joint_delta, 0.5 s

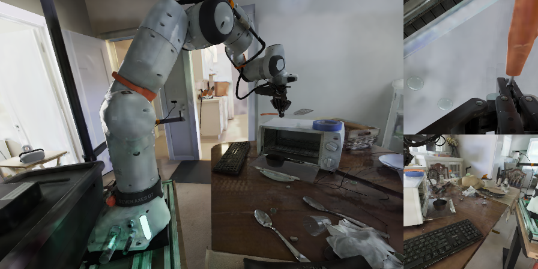R joints 19 34 8 -84 -9 132 27, 706 323 252, 23 8 -97, -5 100 7, 5. Camera 101 -444 431, 19 94 -27, 97 -22 -9

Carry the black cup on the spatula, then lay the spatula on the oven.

R513575489586492510518496
